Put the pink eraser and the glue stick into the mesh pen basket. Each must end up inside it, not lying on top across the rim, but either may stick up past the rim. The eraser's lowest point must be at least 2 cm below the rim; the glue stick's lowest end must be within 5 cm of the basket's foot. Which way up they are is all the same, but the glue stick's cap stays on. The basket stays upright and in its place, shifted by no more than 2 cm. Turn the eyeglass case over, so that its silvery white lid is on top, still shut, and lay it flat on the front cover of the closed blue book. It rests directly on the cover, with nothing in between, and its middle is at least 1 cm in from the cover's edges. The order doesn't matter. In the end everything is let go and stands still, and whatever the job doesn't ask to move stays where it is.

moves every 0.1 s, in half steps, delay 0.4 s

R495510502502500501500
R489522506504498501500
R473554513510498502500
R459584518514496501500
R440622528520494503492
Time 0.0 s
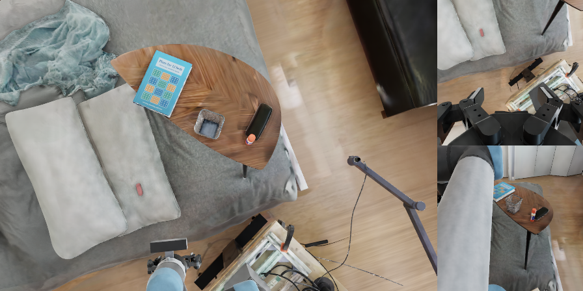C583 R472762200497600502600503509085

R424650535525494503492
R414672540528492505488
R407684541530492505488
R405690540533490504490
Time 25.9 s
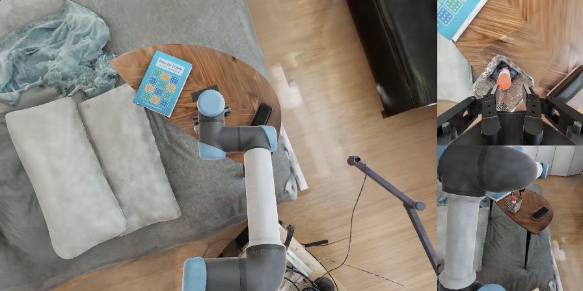C583 R500810312500600504597499526048

R662534498522586500517
R647554497515560499507
R634570498511538500500
R606566498506522500500
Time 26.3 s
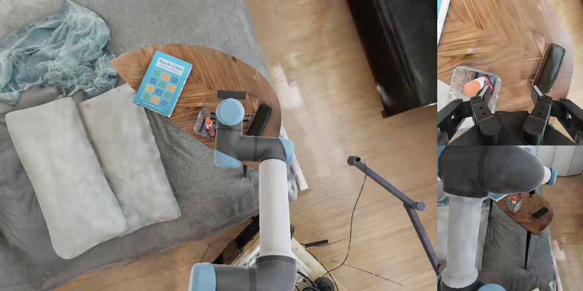C583 R518809312505599514598498481075

R582560498504510500500
R553542497
R531528497
R516516498
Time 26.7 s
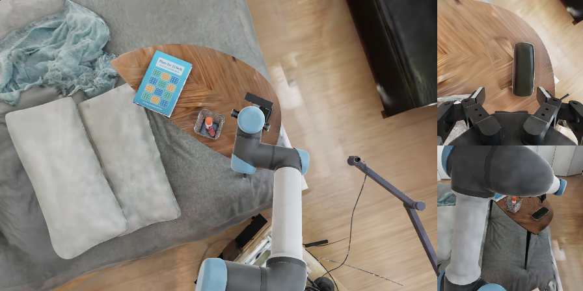C583 R535816312509598518591500459082

R507510498
R503506499
hold
hold
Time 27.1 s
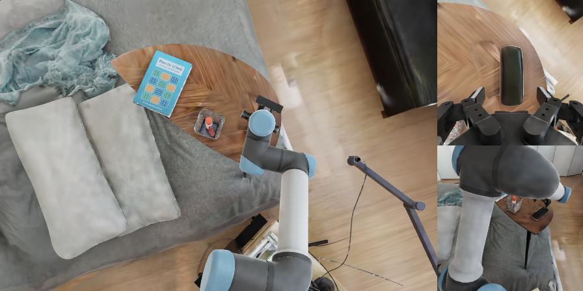C583 R542820312509598519590500457082

R497498501
R497496501
R497496501
R497496501
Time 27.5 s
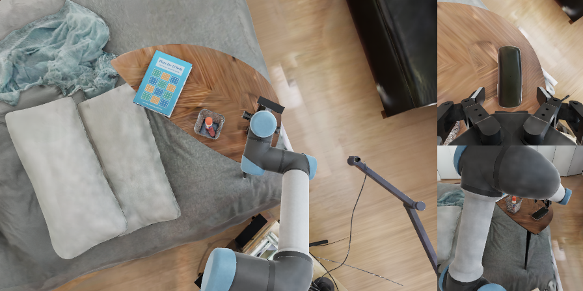C583 R542821312509598519590500457082

R497496501
R497496501
hold
hold
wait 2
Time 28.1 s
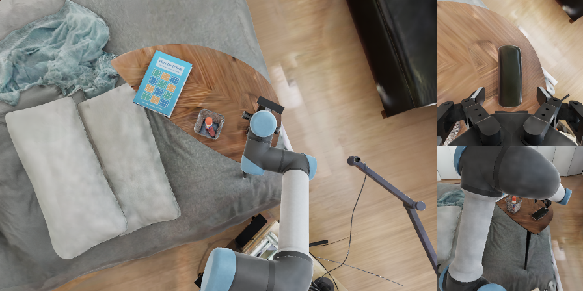C583 R542821312509598519590500457082

R503508503
R502516505
R505544510
R508572514500498500500
R510600519
R512618520
R512616520
R511608517
R509588514
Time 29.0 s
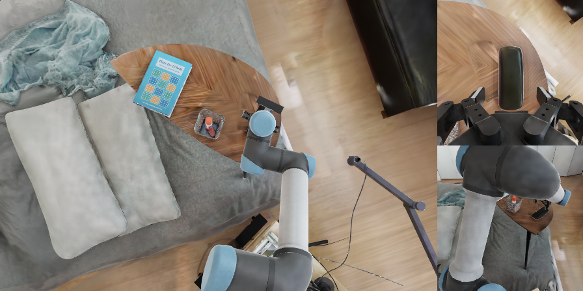C583 R542826314509598520590500457082

R509572510
R506550507
R506534502
R504522501
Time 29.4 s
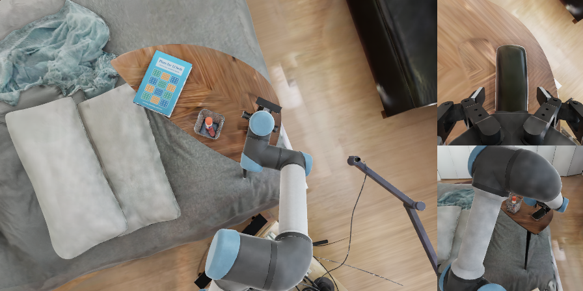C583 R543839316509598520591500458082

R504514500
R504512500
R504510500
R503508499
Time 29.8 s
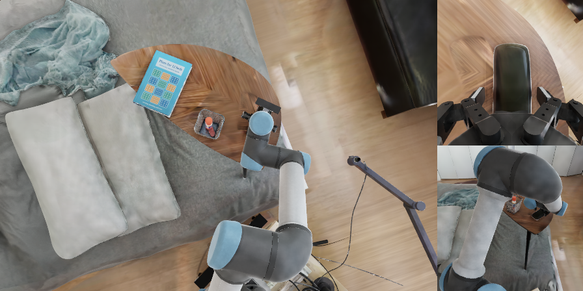C583 R544843317509598520591500458082

R503506499
hold
hold
hold
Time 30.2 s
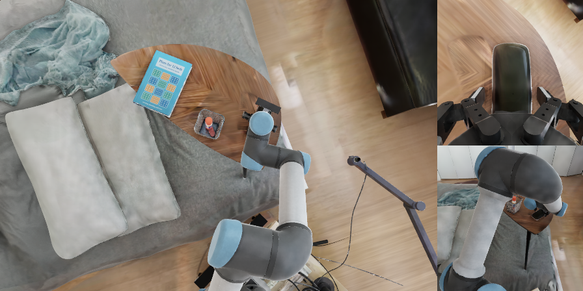C583 R544845317509598519591500458082

hold
hold
R498498499500500500460
R498498499500500500460
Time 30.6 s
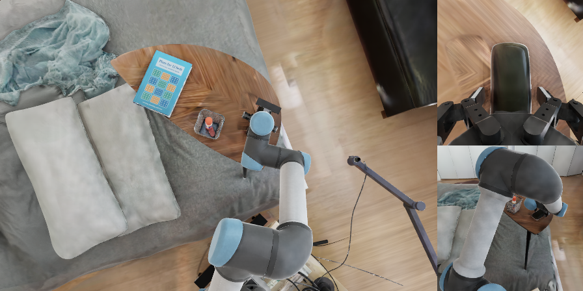C583 R544845317509598519591500458082

R498498499500500500460
hold
R498498499500500500460
R498498499500500500460
R498498499500500500460
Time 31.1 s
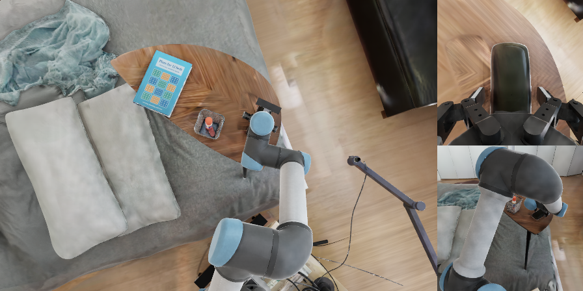C583 R544845317509598519591500458069

R500498500500500500460
hold
hold
hold
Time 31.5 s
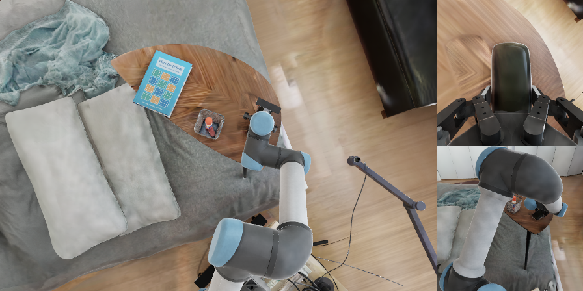C583 R544845317509598519591500458059

hold
R500488500
R500476500
R491460512
R481450523
R455450555
R429452584500498500490
R402458614
R383464635
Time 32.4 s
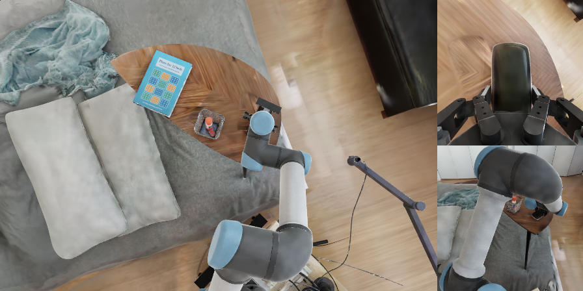C583 R543842317509598519591500458059

R361468637
R345470633498498499490
R326472611
R313474590498496499490
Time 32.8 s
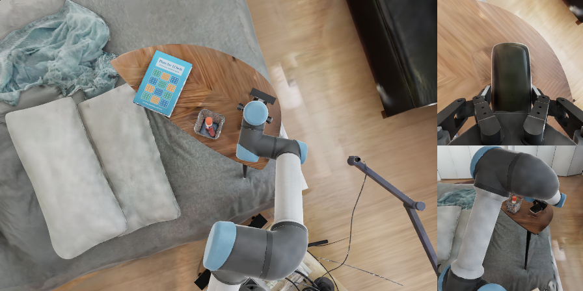C583 R535836328509598519591500458059

R300478562
R292480539
R288484516
R286484499500496500490
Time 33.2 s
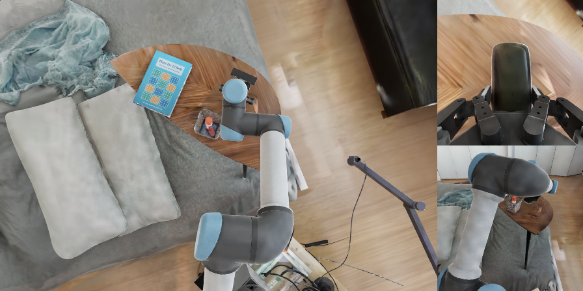C583 R516831343509598519591500459059

R287486486
R287486480
R287488475
R287488475500496500490
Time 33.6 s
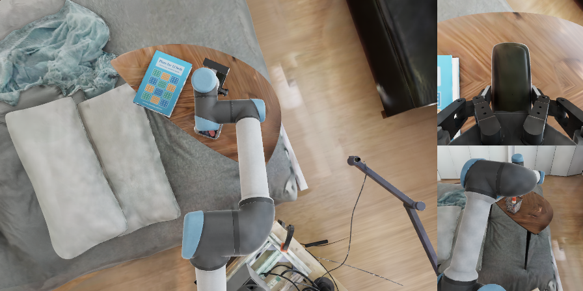C583 R491828347508598519592500460059

R302490475
R318492477
R356496483
R389498487
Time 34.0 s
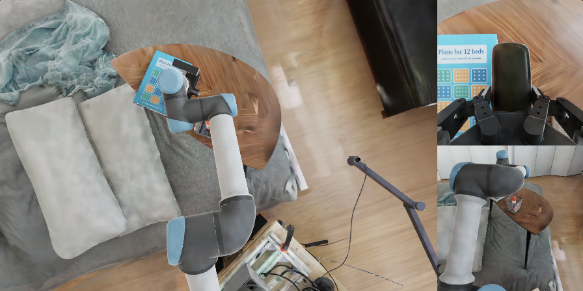C583 R465825345508598520592500461059

R428502492
R457506494
R477508498
R489510500
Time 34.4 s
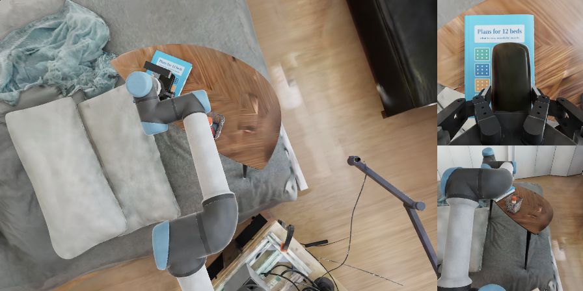C583 R445823342508598520593500462059

R496510500
R499510502
R500510500
R502508501
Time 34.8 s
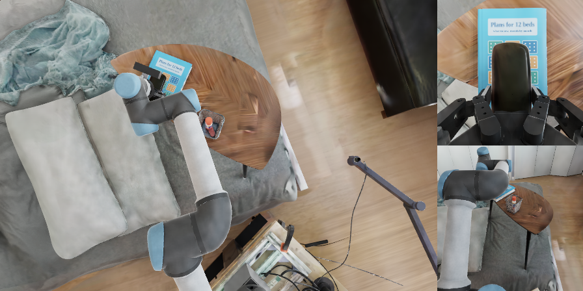C583 R440822342508598520593500463059

R502504501
hold
hold
hold
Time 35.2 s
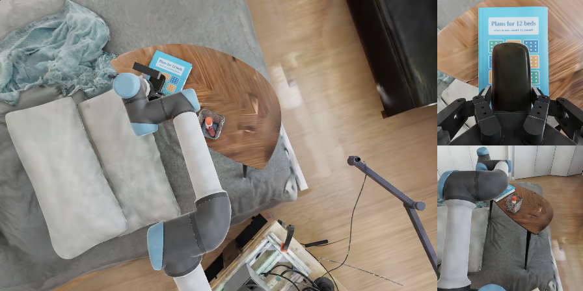C583 R439823342508598520593500462059

hold
R502506501
R504516501
R508534501
R513550501
R511558498
R511558498
